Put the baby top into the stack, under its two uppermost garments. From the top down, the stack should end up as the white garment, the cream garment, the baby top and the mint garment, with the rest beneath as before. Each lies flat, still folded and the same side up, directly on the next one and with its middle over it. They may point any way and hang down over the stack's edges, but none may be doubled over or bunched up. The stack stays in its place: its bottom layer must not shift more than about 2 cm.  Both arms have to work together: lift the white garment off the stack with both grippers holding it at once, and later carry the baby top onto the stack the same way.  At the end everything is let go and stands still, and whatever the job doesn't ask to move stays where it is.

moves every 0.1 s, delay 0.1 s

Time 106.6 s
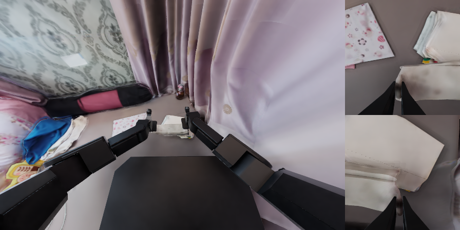C558 R522654325496599515599501515009e575596262 L459653324500593536600500498009e406583263

R465492496501491504492e491498511 L499493483500496496492
R474492499501495504492e493498510 L507493493501499496492
R480491502502496503492 L514492499501501495492
R483493500501498503492 L518493500501501495492
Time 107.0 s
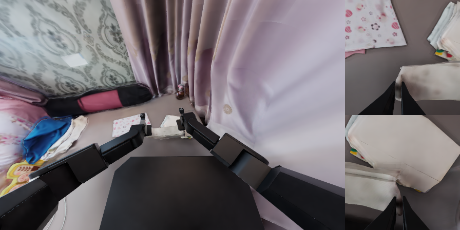C558 R515654324493599514597503523009e573596264 L452653318497594534600500506009e401583256

R483494499501498503492 L518493501501501496492
R483494499501498503492 L518493500501502496492
R483494499501497503492 L517494500501502496492
R486495499501498503492 L514495500501502497492
